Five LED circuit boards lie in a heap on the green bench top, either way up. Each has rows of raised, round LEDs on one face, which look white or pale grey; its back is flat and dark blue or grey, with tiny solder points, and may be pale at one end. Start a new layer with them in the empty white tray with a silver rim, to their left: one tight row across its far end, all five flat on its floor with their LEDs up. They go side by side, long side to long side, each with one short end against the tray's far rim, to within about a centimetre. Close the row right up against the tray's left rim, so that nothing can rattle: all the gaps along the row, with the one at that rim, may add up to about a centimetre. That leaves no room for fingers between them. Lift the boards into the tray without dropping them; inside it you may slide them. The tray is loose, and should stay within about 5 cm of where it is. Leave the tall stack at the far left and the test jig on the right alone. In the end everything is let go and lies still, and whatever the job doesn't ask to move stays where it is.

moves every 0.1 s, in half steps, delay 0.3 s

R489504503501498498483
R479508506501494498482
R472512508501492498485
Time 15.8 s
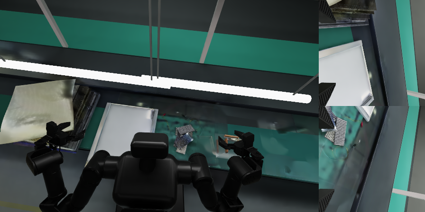C559 R602745353473557577594501533108e582761257 L380748365534558574591500458108e387753255

R472512508501494498492e489494477
R470512509501494498500e488490471
R476514503499494496500
R475512505503484490500
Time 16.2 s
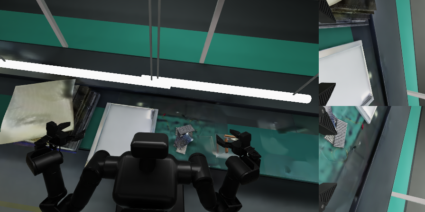C559 R598747354471557577593499536091e580761256 L380748365534558574591500458108e387753255

R473512506506472487500
R476514503506468487500e501478465
R480514502506468487500e511470461
R485514499505470485500
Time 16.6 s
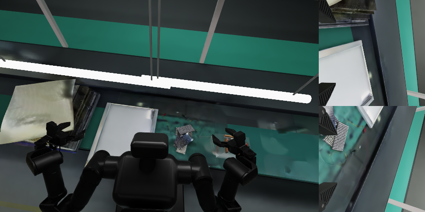C559 R593748356467557575589493545090e578760252 L380748365534558574591500458108e387753255

R482514503505470485500
R480514504507470485500
R479512506508468484500e525470481
R479512506508468482500e532462479
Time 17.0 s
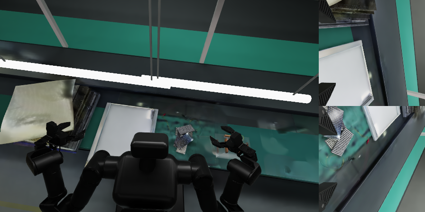C559 R589750356456557569575481563090e579756247 L380748365534558574591500458108e387753255

R479516501508468482500
R478516503509470484500
R477514505509472484500e528478499
R477512507510472482500e534472499
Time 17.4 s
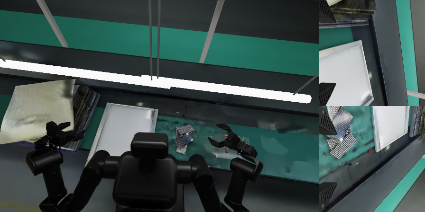C559 R584752358449559563556467576090e584752245 L380748365534558574591500458108e387753255

R478516503509470480500
R477516505511470480500
R475516506511472480500
R475516506511474480500e532476506
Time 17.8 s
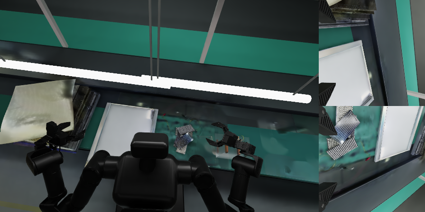C559 R580754359444561556534455583090e589748245 L380748365534558574591500458108e387753255

R475514505511474480500e534470505
R477520501509476480500
R476520503511478480500
R475518505511478480500
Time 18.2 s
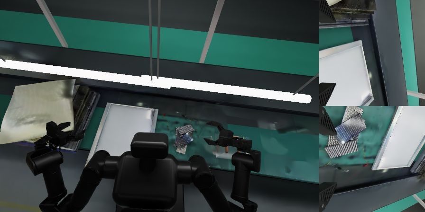C559 R575757360443565550510445583090e593746248 L380748365534558574591500458108e387753255

R477518505509480480500e522484511
R477518505509482480500e520482509
R477522499507482479500
R475520498506482481500
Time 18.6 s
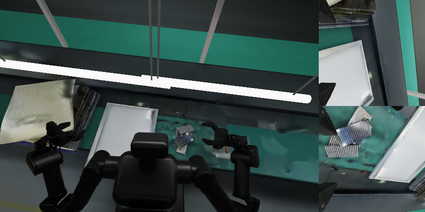C559 R570761361445570547489439578090e597744250 L380748365534558574591500458108e387753255

R477520501506484481500
R477520501506486481500
R477518501506488483500
R477520499504490482500
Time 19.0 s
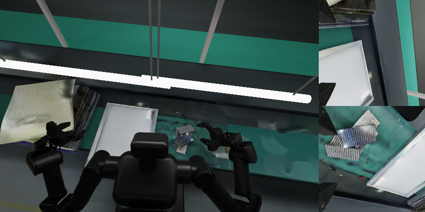C559 R566765361451575544471438573090e600742252 L380748365534558574591500458108e387753255

R477522499502492482500
R477522499502492482500
R480520498502492482500
R480522498497494482500
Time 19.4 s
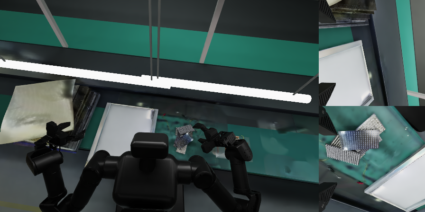C559 R562770361458580543458441568090e601741253 L380748365534558574591500458108e387753255

R480524496495496482500
R480524496495496482500
R480522496495496484500
R480522496493500483500
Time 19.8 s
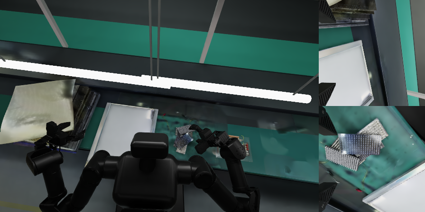C559 R559774361468585541448448567090e603741255 L380748365534558574591500458108e387753255

R481524494490502484500
R477524493490500484500
R481524494490500484500
R478522495485504487500e540464564
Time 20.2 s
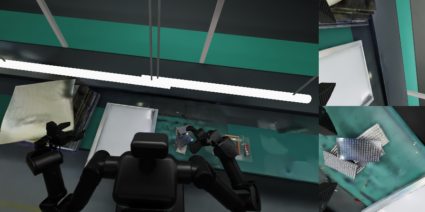C559 R557779360479590537442458569090e606739259 L380748365534558574591500458108e387753255

R478524495483506486500e547454583
R481524494484504484500
R482522492487504489500
R484518497489504494500
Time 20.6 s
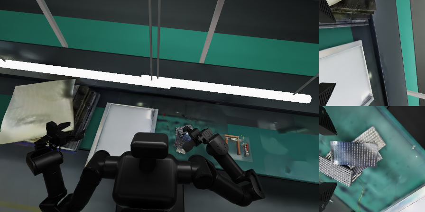C559 R554784359490595530441470575090e612736269 L380748365534558574591500458108e387753255

R486518498490504497500e512478559
R489516501491504495500e506486552
R492514498492504493500
R489514501493504496500
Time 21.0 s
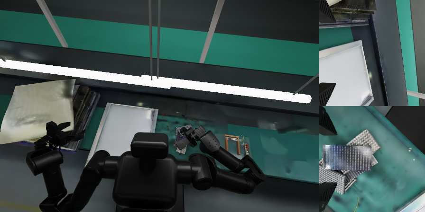C559 R550789358497598521443481580090e616732283 L380748365534558574591500458108e387753255

R487512500494504498500e491516527
R491510501496504499500e498500527
R495508503
R496508501
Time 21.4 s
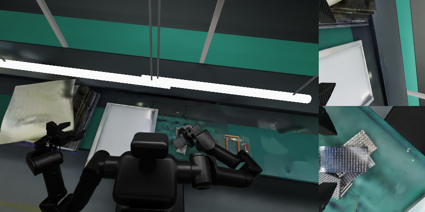C559 R549792357501599515445488582090e615733290 L380748365534558574591500458108e387753255

R494510498
R496510499e504488514
R496508499e507482517
R500504500
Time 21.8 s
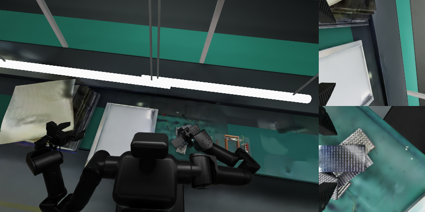C559 R547794357502599514445489583090e614734294 L380748365534558574591500458108e387753255

R496504499
R496504501
R496506501
R496506499e503490511
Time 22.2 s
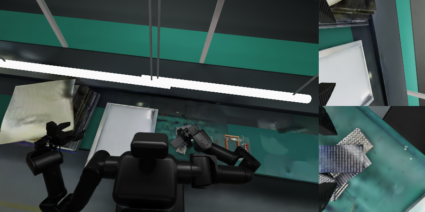C559 R547795357502599513445490583090e615732295 L380748365534558574591500458108e387753255

R498504499e504486514
R500502500
R497504501
R496504501
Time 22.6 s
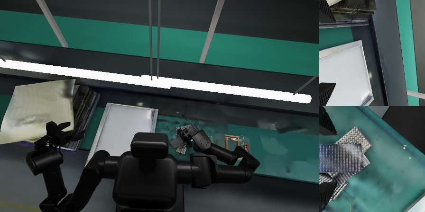C559 R546796357502599513446490583090e615732296 L380748365534558574591500458108e387753255

R496504501
R498504499e503490511
R498506499e504488512
hold
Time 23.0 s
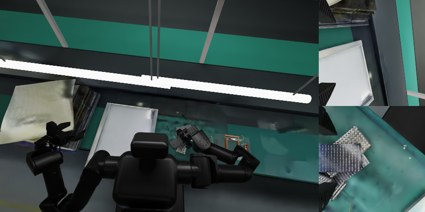C559 R545797357502599514445490583090e615732297 L380748365534558574591500458108e387753255

hold
hold
hold
hold
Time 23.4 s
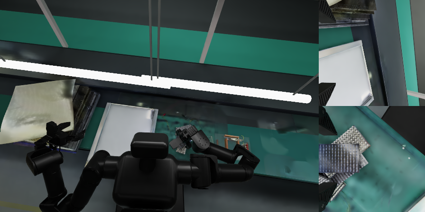C559 R545798356502599513445490583090e615731298 L380748365534558574591500458108e387753255

hold
R497512497498500499490
R496522494500498500490
R495530496500498500492
R499532496
R499530497
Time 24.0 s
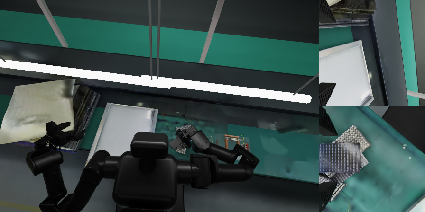C559 R545799357502599514445489583086e615731298 L380748365534558574591500458108e387753255

R499524497
R498518499
R499514497
R499510497e501496509
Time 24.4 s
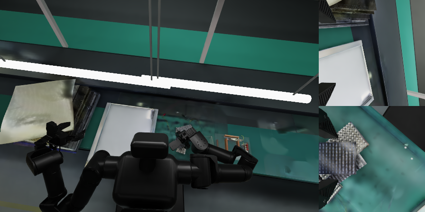C559 R545804357502599514445489583081e614733297 L380748365534558574591500458108e387753255

R499506497498500499476e501494509
R502502501498500499476
R500502500500500500481
R500502500500500500490
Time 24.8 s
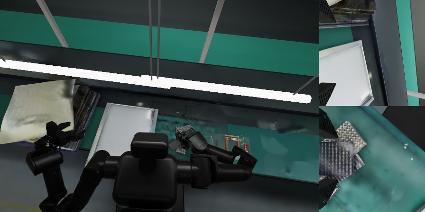C559 R544806357502599514445489583078e614733298 L380748365534558574591500458108e387753255

R500502500500500500490
R500502500500500500490
R500490500
R500476500
R500466500
R501464504
R501466503
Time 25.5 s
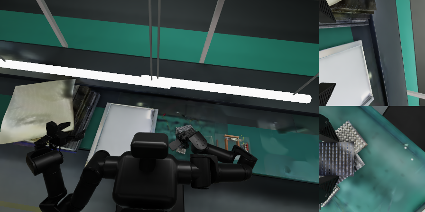C559 R544806356502599513445490583067e614732299 L380748365534558574591500458108e387753255

R499466504
R499466502
R499472504
R499482502
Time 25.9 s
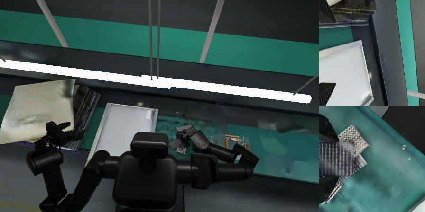C559 R545800356502599513445490583067e615730299 L380748365534558574591500458108e387753255

R499492502e502490507
R500496500e503490505
hold
hold
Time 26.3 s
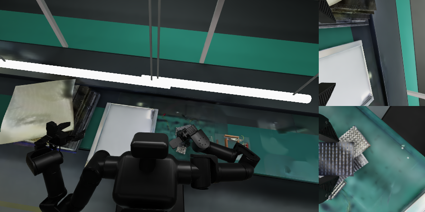C559 R544796357502599513445490583067e615729300 L380748365534558574591500458108e387753255

hold
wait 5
R494494500 L512502502500500500483
R489490501497500501490 L523504506501500498483
R482486505498500506490 L532506506501502498485
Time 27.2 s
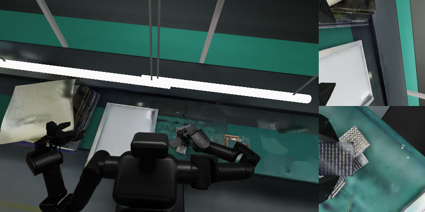C559 R544795357502599514445490583067e616728301 L380748365534558574591500458108e387753255

R482486505 L532506506499502497491
R483484507 L530506506
R482486505501500504490e496498518 L530504506
R482486505e500490519 L532504506
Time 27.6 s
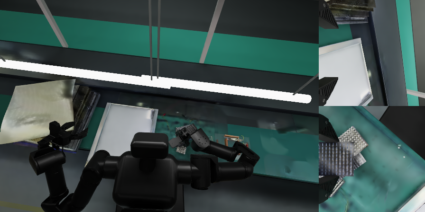C559 R543794356501599512445491583067e615729302 L384749365535557574591499458092e388754255

R488486504499500502490 L532504506501500498500
R482486503495500509490 L532504506500502494500
R480486502491502516490 L530506506499504489500e502502501
R486484510492504516490 L530506506499504489500e500500500
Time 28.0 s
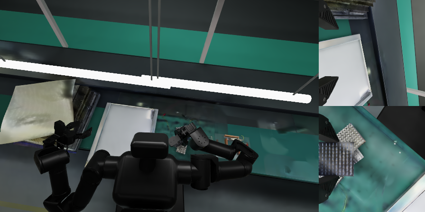C559 R540791357499599512446490583067e614729305 L390750367535558574591499458090e389756257

R491486510490504518490 L526506504497502489500
R490486505487506519490e513472494 L528506505496504486500
R491486508490508518490e510474495 L529504507498504487500
R491484510490506518490 L529504507498504487500
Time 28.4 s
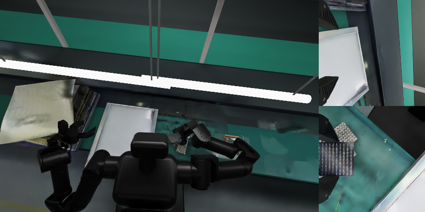C559 R535788356488599504447490585067e615727305 L396751368541555573589492456090e389757258

R489486509486506518490 L529504507498504487500e497500503
R491488510486508517490 L527506507499504485500e496498501
R487488508486510517490 L524508504496504486500
R485486506484510516490 L528506505496506486500
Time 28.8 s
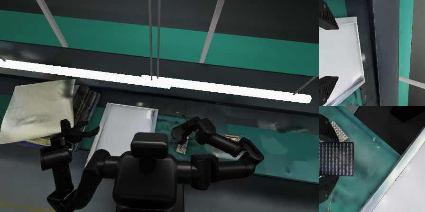C559 R532785356475597495452492587067e617723304 L402752369548552570587483453090e390759261

R485486506484510516490 L529504507496506486500
R485488506484510516490 L529504507496504486500
R485488508482510515490 L529504507496504488500e493496502
R485488508482510515490 L528504505496504486500e490490497
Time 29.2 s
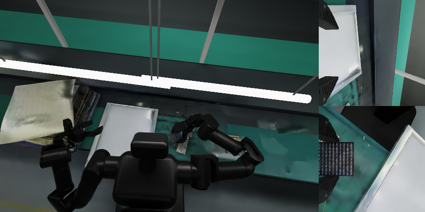C559 R530783357463592486459497591067e616724304 L408753370556549567583474451090e389760262

R484488510483512513490 L522508505496504488500
R484488510483512513490 L527508507496506488500
R483486507483512513490 L530506506496506486500
R484486510482512511490 L530504506496506486500e491494501
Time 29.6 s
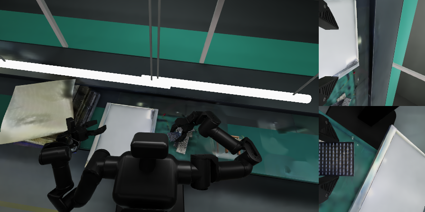C559 R527780357453585478465505594067e615727306 L414754371562545564579465449090e389760263

R484488510482512511490 L530506506496506486500e486488498
R484486511482512511490 L523510506493506489500
R486486510482514511490 L528508505494506487500
R484486511482514511490 L529504507496506488500e489492503
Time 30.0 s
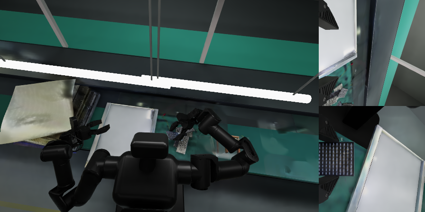C559 R524778358444578471472515595067e613731308 L420755372569540560572456447090e389761265

R483488513482514509490 L530506506494506487500e484486497
R483488513482514509490 L526510504493506489500
R483488513482514509490 L528508505494506487500
R485488514480514508490e491506514 L529504507496506488500
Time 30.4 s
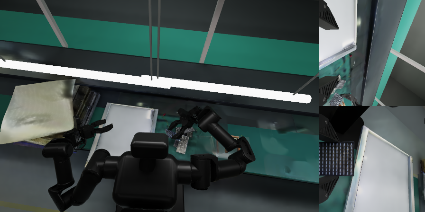C559 R521776360436570467480526594067e610734310 L426756373575536556566448445090e387760266

R485488514480514508490e491504514 L528506505494506487500e481486500
R487490515483514507490 L530506506494506487500e475480498
R483492513483514507490 L526512504493506489500
R484490516482516509490 L528508503493508489500
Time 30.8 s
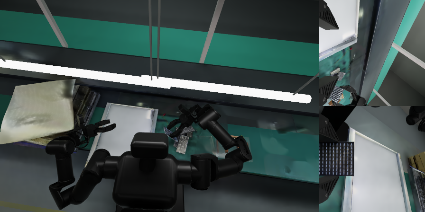C559 R518773362429561464487538591067e608736312 L431756374580532551559441445090e386760268

R486490518482516509490 L530504506494508487500
R486492517481514506490 L527506507493506489500
R484492516481514506490 L527506507493506489500e486492512
R486490518483516507490 L530506506493508489500e483490513
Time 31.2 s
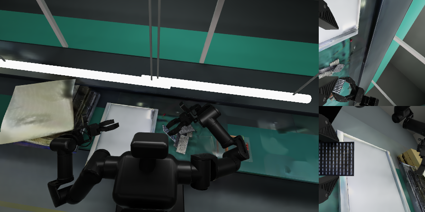C559 R515771364423553464494549587067e606739314 L437758375585527546551434445090e383758270

R487490519483516507490 L528510503493508489500
R486492517483516507490 L530506506493508489500
R486492517483516507490 L530504506494508487500
R486494517483516507490 L529506507493508489500
